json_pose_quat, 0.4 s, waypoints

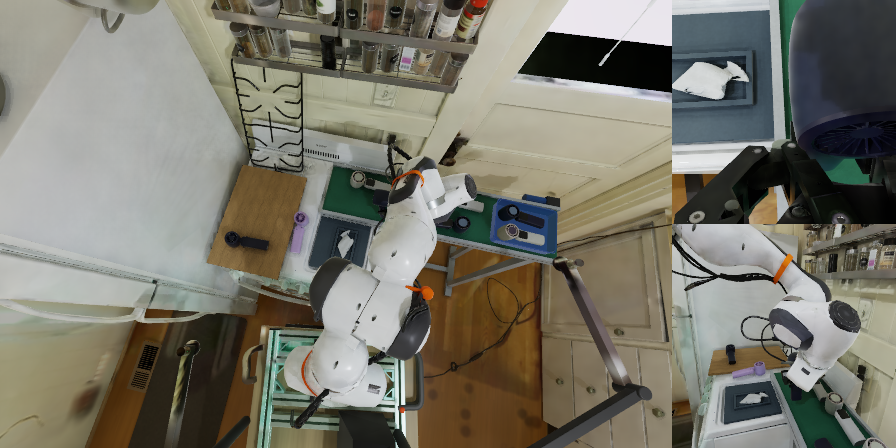R 529 -139 156, 11 57 -81, 97 -23 -2, 39. Camera 132 -7 1152, 31 3 -95, 6 -100 -1
{"arm": {"position": [0.529, -0.139, 0.156], "rotation": [0.198, -0.747, -0.590, -0.232], "gripper": 0.039}}

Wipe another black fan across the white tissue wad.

{"arm": {"position": [0.556, -0.132, 0.145], "rotation": [0.258, -0.704, -0.590, -0.301], "gripper": 0.000}}
